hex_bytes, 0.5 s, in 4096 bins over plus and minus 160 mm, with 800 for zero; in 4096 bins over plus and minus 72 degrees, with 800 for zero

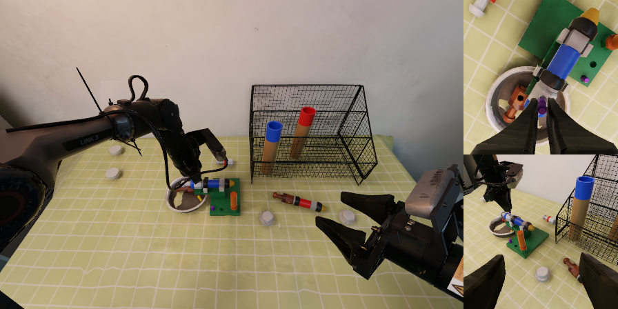R 171 310 159, -58 37 72, 78 3 62, 69. L -111 432 334, 15 98 9, 50 0 -87, 7. Camera 548, -2 73 69, 100 2 0

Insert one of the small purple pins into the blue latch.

8008008008008008004DD7DE80D8437F77E67FDFFF
